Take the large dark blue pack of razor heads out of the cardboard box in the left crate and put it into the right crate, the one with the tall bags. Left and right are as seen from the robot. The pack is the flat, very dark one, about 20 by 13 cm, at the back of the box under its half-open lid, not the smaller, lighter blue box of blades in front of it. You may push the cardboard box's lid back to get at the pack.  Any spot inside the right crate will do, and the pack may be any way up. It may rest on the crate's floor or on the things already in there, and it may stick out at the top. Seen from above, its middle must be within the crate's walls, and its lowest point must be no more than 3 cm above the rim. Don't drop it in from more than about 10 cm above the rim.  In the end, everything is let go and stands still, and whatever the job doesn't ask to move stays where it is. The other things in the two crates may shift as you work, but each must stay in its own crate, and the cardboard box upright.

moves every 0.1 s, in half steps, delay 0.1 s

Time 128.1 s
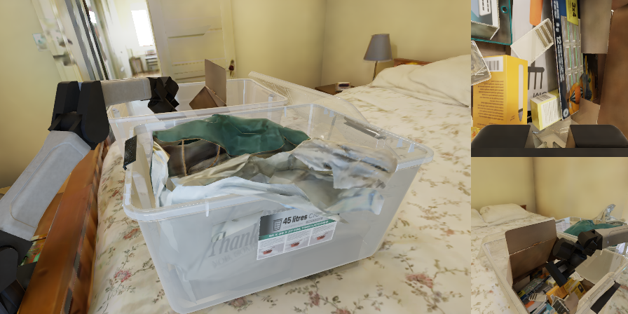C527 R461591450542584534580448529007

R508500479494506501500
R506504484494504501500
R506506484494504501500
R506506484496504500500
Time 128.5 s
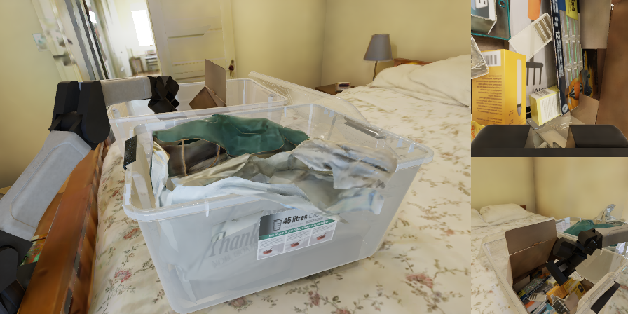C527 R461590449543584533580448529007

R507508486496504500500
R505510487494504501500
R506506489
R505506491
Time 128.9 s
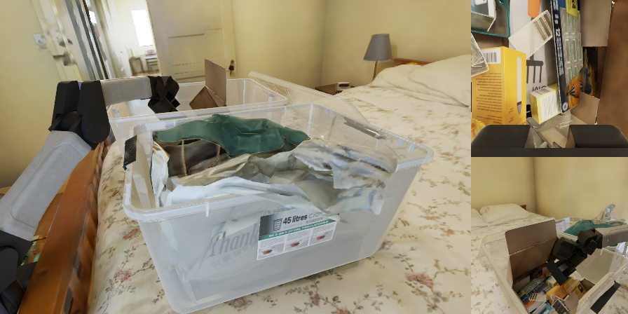C527 R461589449543584532580448529007

R504512494
R502516495
R502514495
R502514495
R502514495
R502514495
R502514495
R502512495
R496498500501498502500
R488484503503496503500
R472468506511492510500
R457452511516488517500
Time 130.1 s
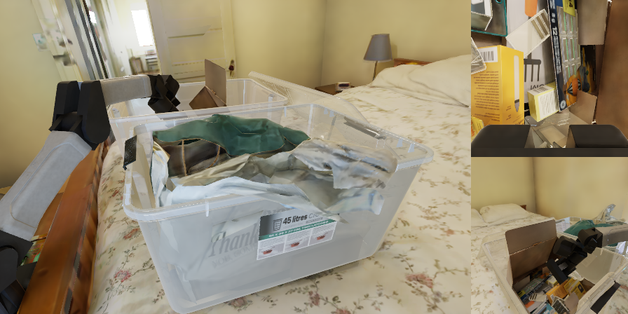C527 R461589448543584532581448528007

R438432512523484527500
R422410517530482533500
R413408521535482539500
R405414523535482544500
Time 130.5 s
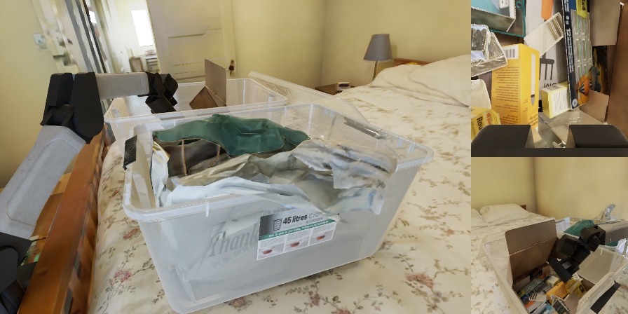C527 R456588446533588534585456530007

R401426522535484548500
R399440519533484549500
R403452513528486549500
R413452517528488544500
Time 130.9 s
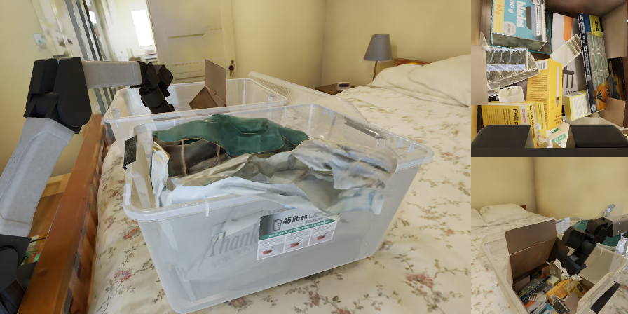C527 R446585444514590541591473530007

R425446523530490537500
R444440527528492525500
R450438526529494520500
R456438528528494518500
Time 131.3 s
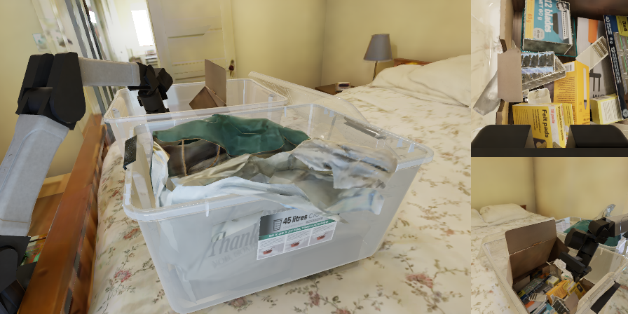C527 R438587442499591542595487530007

R456440524526494519500
R459440525525492517500
R460442522524492515500
R460442522526494515500
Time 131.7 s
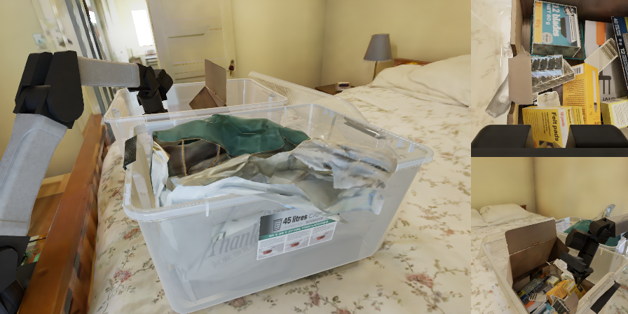C527 R435588442492590544596495529007

R460440522526494515500
R466436526526494510500
R474432531525494506500
R478432529526492504500
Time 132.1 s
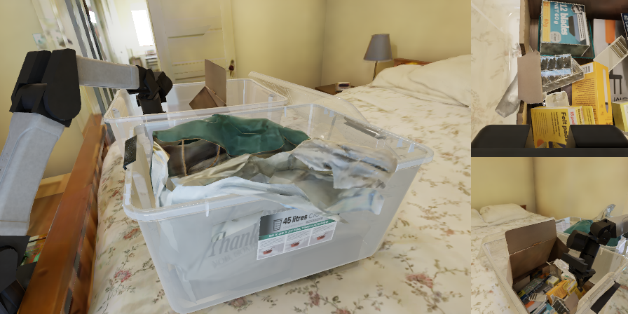C527 R432589441488589544596499528007

R480434529524492505500
R480434529523492503500
R480434529523494503500
R483438525522494501500
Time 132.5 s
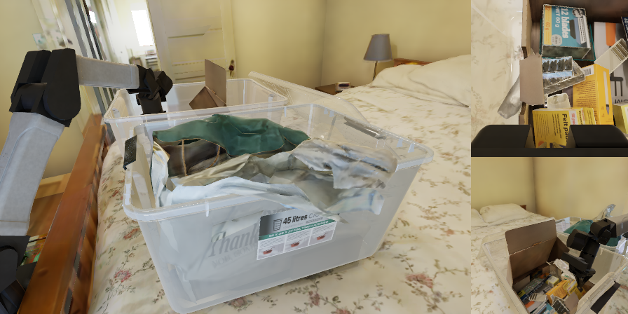C527 R432587442486587546596500529007

R486450522518496501500
R490474513509496500500
R495504502
R496520495
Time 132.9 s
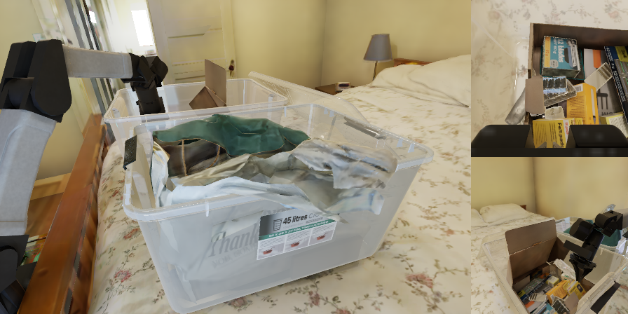C527 R431578445485582555595496530007

R498520495
R498520495
R498520495
R498518495
R498518496
R499514498
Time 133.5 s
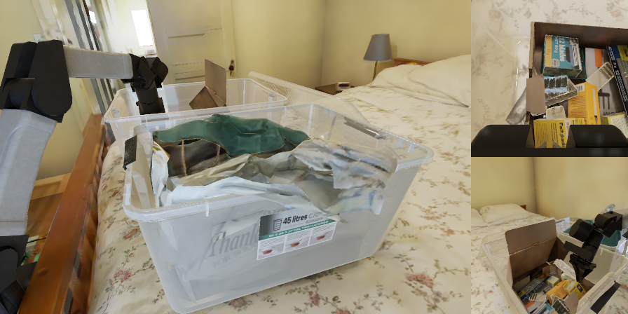C527 R431579445485583554595498531007

R502506499
hold
R503494503
R503494503
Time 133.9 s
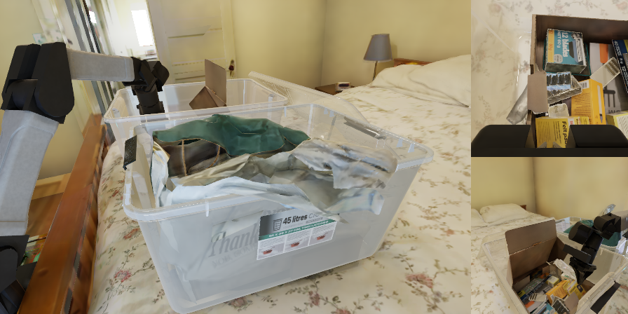C527 R430581444484584552595499531007

R503492503
R503494503
R503494503
R503494501
R503496501
R501496502
R497510503495500509500
R493526503487500519500
R488540503483500525500
R480558489476500530500
R478556475477500528500
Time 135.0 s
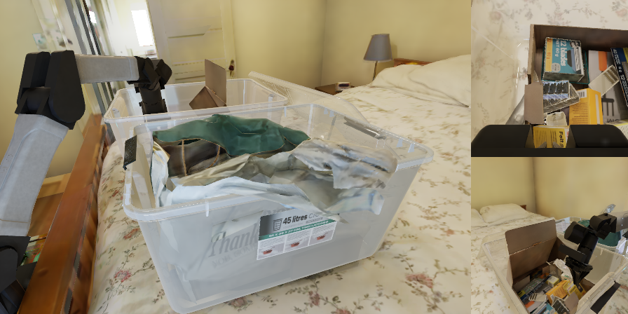C527 R430581448481584551595502532007

R483546472480502524500
R488532479485502520500
R490526487489502516500
R491522491492502512500
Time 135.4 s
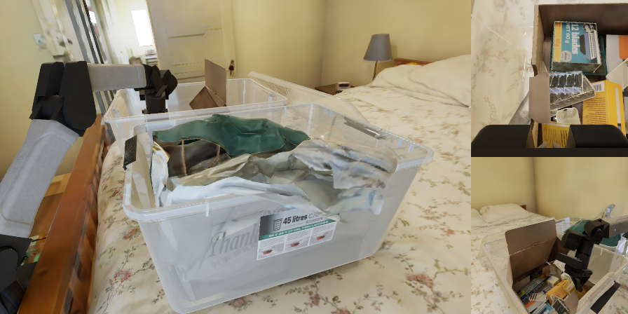C527 R428587447474586545594512532007

R490526487490502513500
R491530489490502513500
R491534491489504516500
R493534490489504516500
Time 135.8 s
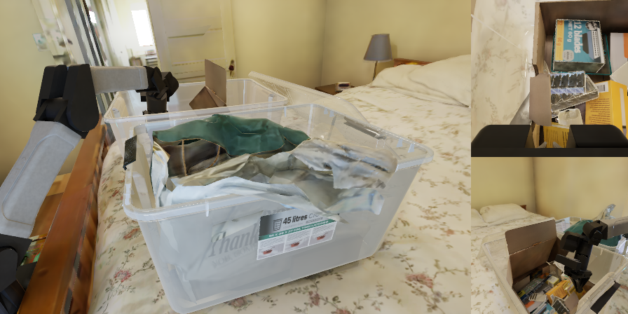C527 R428589446472586543594515532007

R493526490490504513500
R495518489493502510500
R496512491495502509500
R497510493495502509500
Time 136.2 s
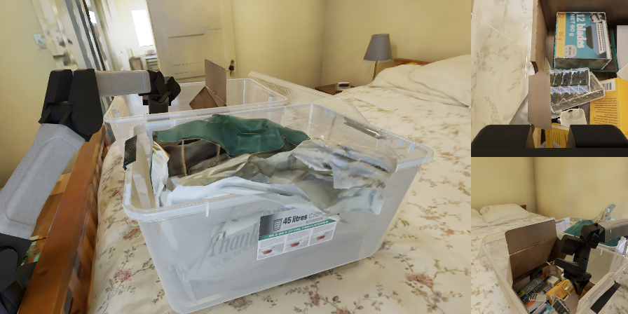C527 R427592446470586541593518531007

R499510492495502509500
R499510492495502509500
R499512492496502506500
R499510492495502504500
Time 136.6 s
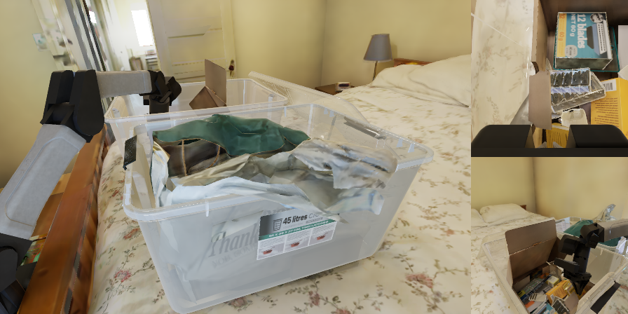C527 R427592446468586540593520531007

R498506496
R497506497
R497504499
hold
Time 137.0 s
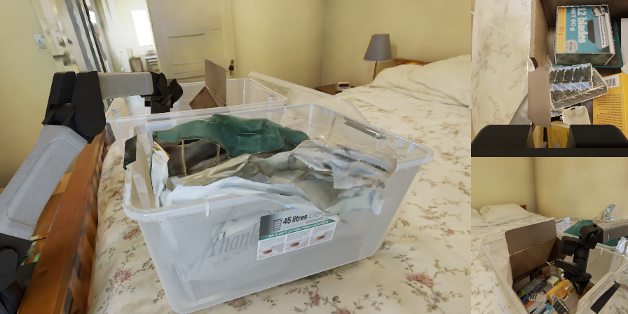C527 R427593445467586539593522530007

R499496503
R501496502
R501496502
R501496502
R501496502
R501496502
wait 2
R494498501502500499505
R486496498502500499505
R482498495503500501507
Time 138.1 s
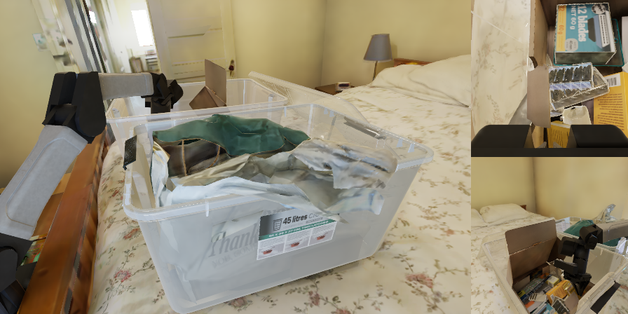C527 R427595444467586538593523529011

R482486495
R480470504508500499506
R476462506508500499505
R470468500505500502507
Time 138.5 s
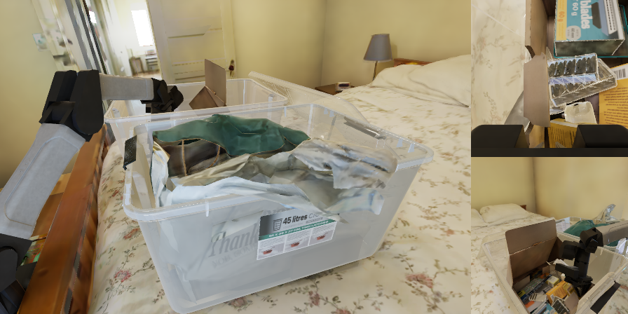C527 R426597443467587538593523528015

R466474498
R466474498
R461472496502498505505
R456474494501498506505
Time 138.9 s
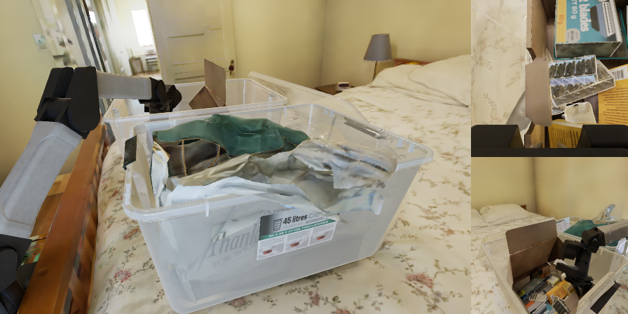C527 R426597443468586539594522528018

R453472493501498506505
R448472490499498507506
R442472488498496510506
R442474487498496510505
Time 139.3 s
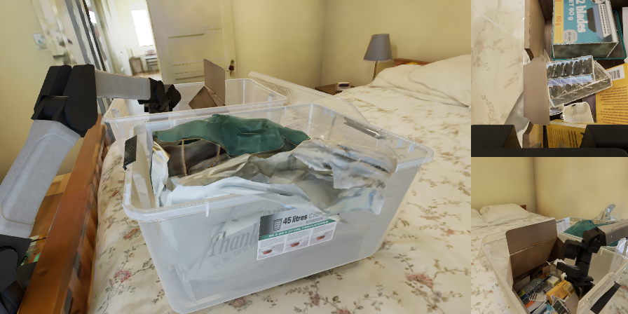C527 R426597443470586541594520527022

R440472487497496512500
R440472487497494512500
R440472487495494513500
R440472487495494513500
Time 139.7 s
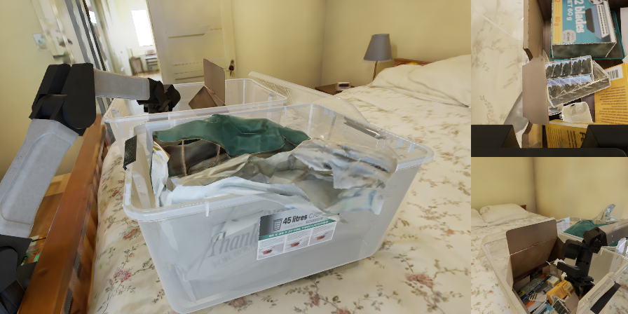C527 R426597443471586542594519527022

R440472487495494513500
R444474488497494512500
R456478489496496511500
R475488487495498509500
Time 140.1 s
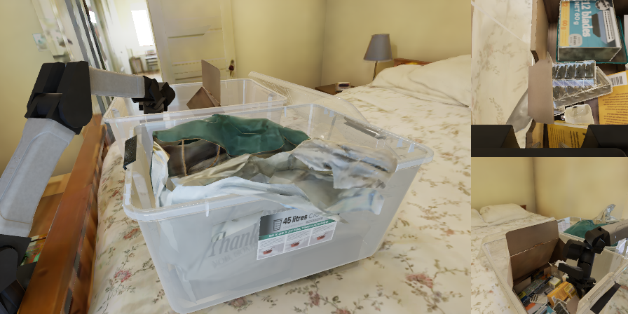C527 R421594444469586541594520529023

R493496490496500506500
R505500491
R506500495
R506500495
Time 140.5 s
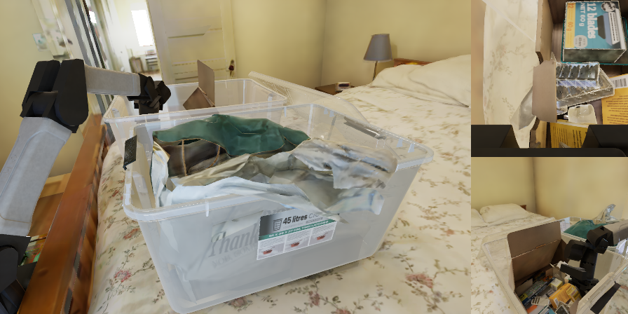C527 R418593443466585540593523529023

R507500497
R508502499
R509502500
R507502501
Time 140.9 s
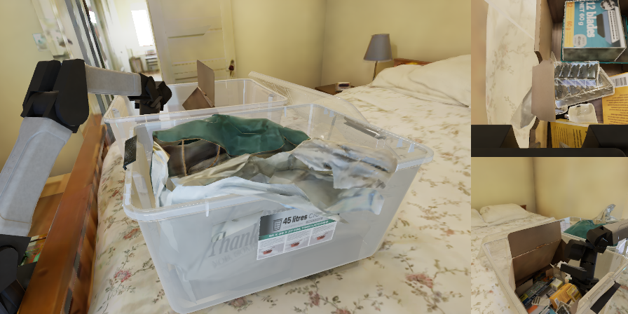C527 R418593442465585539592525529023

R507502501
R507502501
R507502501
R507502501
R507502501
R505502502
R505502502
R503502501501500497505
R500502500501500497505
R495502498501500497506
R490502498501500497505
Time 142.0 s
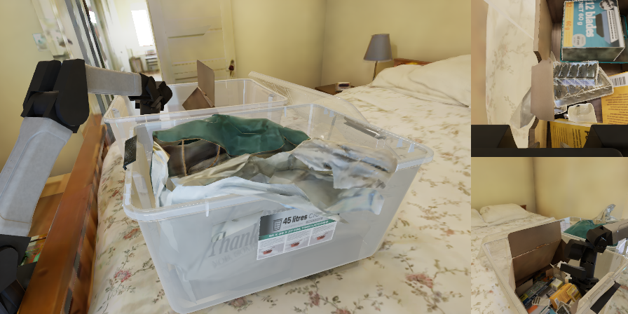C527 R418593442465585539592525529025

R492502497501500497505
R492502497
R492502497
R492502497
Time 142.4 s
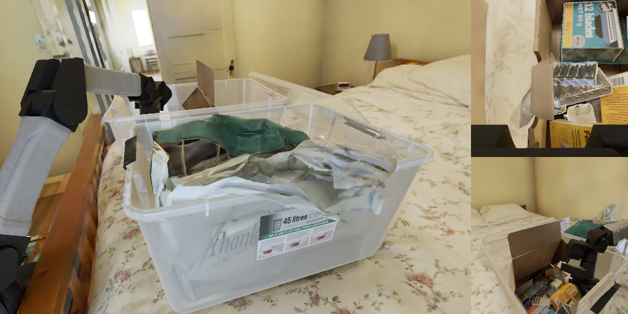C527 R418593442465584540593524529026

R491502495
R492502497
R492502497
R492502497
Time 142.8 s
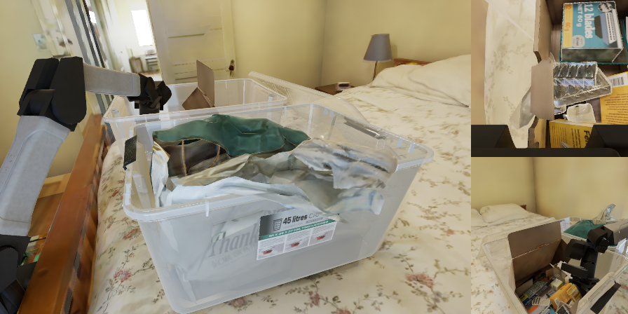C527 R418593442466585541593523529026

R492502497
R492502497
R492502497
R492502497
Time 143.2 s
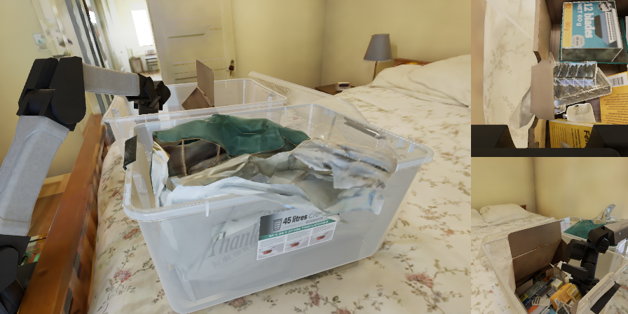C527 R418593442467585541593523529026

R493502499
R493500499
R493500499
R495500498
R495500498
R495500498
R495500498
R495500498
R496500500
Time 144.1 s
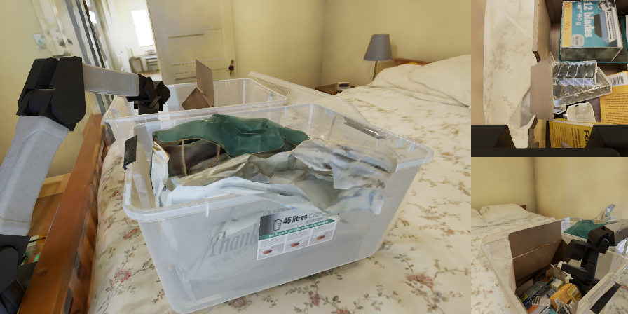C527 R418593442467585540593523529026

hold
hold
hold
hold
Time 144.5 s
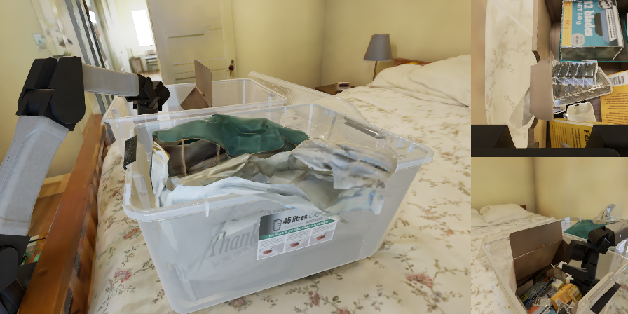C527 R417593442466585540593523529026

R509498505
R517496508
R524486509504500498500
R532482512505500496500
R540474515510502489500
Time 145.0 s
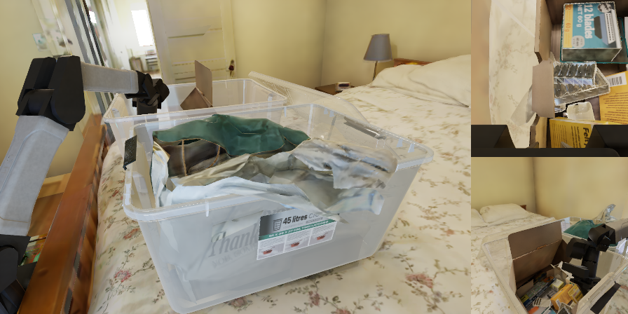C527 R417591441465585539593524529027

R545462517516502482500
R553456520519504474500
R561440523522504466500
R580436532524502455500
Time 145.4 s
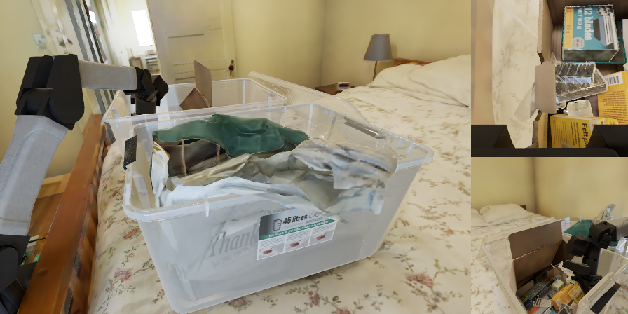C527 R417586440466586539593523530028

R602446542525500443500
R629460554525502432500
R647468555524502426500
R655476558520504423500
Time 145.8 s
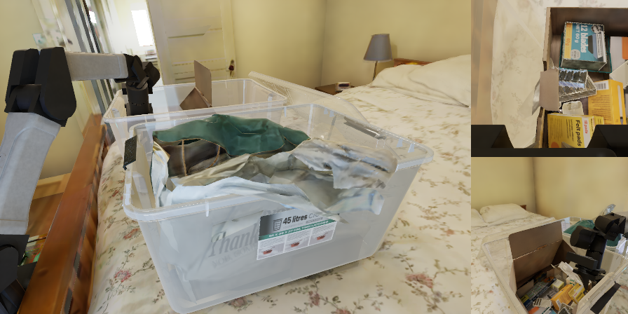C527 R420579442478588543594507535029

R636488551518504437500
R636498551515504436500
R641520556510506434506
R655530567508508429506
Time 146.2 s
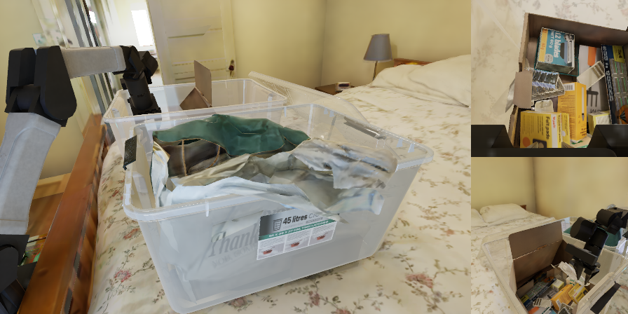C527 R429575445493589546592488537031

R637526562510508439505
R635526558508508439500
R635522552508508439500
R624516552511508445500
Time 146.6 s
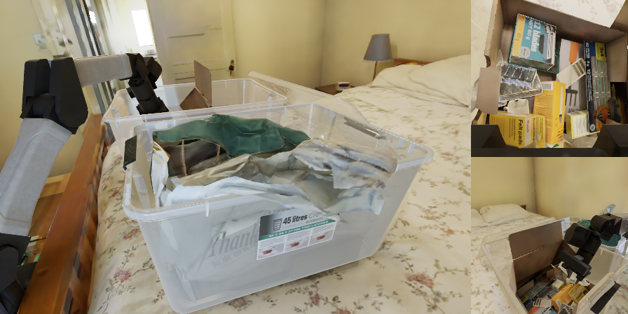C527 R437579451508589545588473538034

R616526545511506451500
R610526541512506458500
R608528542513506459500
R601526536511508465500
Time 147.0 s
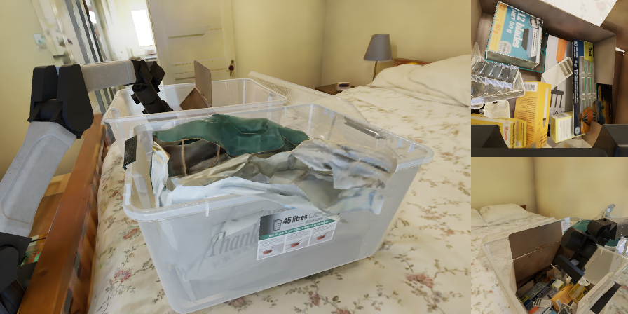C527 R441582453514588546585465540034

R597532531510510467500
R595532528508510468500
R595528528508510468500
R595528526508510468500
